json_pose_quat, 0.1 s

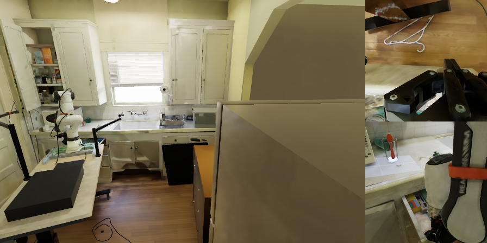R 228 142 92, -16 4 -99, 25 97 -1, 0. Camera -2189 -565 1070, 90 -33 -30, -35 -94 0
{"arm": {"position": [0.228, 0.142, 0.092], "rotation": [0.083, -0.128, -0.988, -0.008], "gripper": 0.000}}

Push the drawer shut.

{"arm": {"position": [0.236, 0.143, 0.055], "rotation": [0.083, -0.138, -0.987, -0.010]}}
